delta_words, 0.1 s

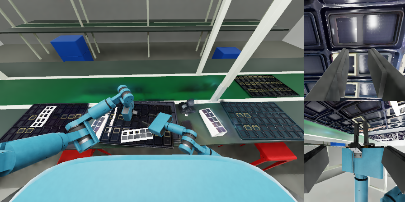R -30 609 376, -77 37 52, -57 0 -82, 67. L -162 696 443, 1 100 0, -9 1 -100, 23. Base. Head 0 48. Camera 770, 0 75 66, 100 0 0

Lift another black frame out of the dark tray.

R tipaway 0 open 1 L left 10 up 6 away 2 tipaway 0 open 1 B500500500 E500499
